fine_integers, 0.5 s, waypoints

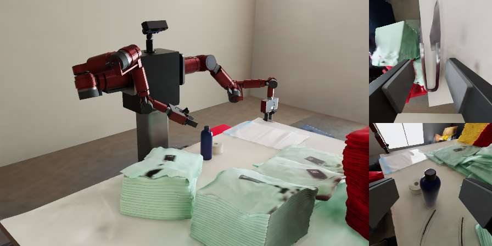R 334 21 222, 46 75 -47, 85 -52 0, 78. L 241 854 21, 1 0 -100, 4 -100 0, 39. Camera 1621 -1190 858, -70 63 -34, 67 75 0
33410,2067,22197,-20313,-11467,-12247,7800,24054,85399,2086,31393,635,86,3941

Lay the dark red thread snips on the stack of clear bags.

33390,1989,22156,-20353,-11441,-12143,7800,24054,85399,1486,31373,625,29,2656
